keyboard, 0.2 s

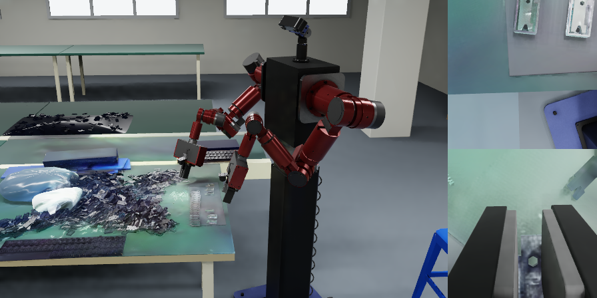R -175 808 1879, -26 93 -26, -72 -1 70, 8. L 12 738 1536, -34 94 -1, -3 0 100, 70. Camera 855, 0 34 94, 100 0 0

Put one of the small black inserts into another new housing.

R> d1 f1 s1 x2
